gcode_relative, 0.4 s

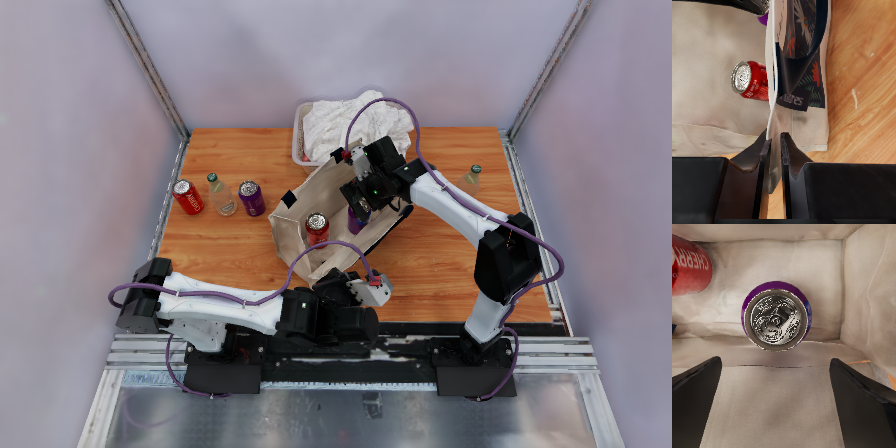R 347 -53 155, 40 39 -83, 69 -72 0, 82. L 129 27 209, 86 -29 -43, -52 -53 -67, 7. Camera -184 13 970, 50 2 -87, 1 -100 -2

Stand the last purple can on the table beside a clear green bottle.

T1 G91 G1 X0.3 Y-0.1 Z0.1 A0.0 B0.0 C0.0 S83.2
T2 G91 G1 X0.0 Y0.0 Z0.0 A0.0 B0.0 C0.0 S0.0
